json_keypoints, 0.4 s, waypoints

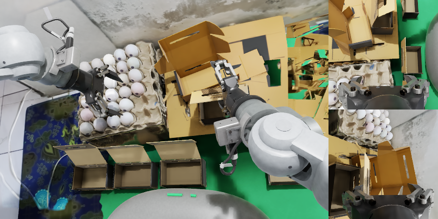R 466 -90 364, 67 47 -58, 62 8 78, 96. L 426 164 361, 7 -27 -96, -99 -14 -3, 96. Camera 161 -203 1006, 32 33 -89, 10 -94 -32
{"right": {"points": [386.1, -145.9, 433.9, 430.2, -94.6, 319.0, 502.4, -85.3, 409.8]}, "left": {"points": [418.5, 196.1, 476.5, 369.3, 155.7, 359.5, 483.7, 172.2, 362.9]}}

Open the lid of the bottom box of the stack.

{"right": {"points": [449.9, -138.1, 457.3, 479.2, -88.4, 337.0, 562.5, -78.3, 417.9]}, "left": {"points": [418.3, 196.1, 476.5, 368.7, 155.6, 359.5, 484.1, 172.3, 362.9]}}
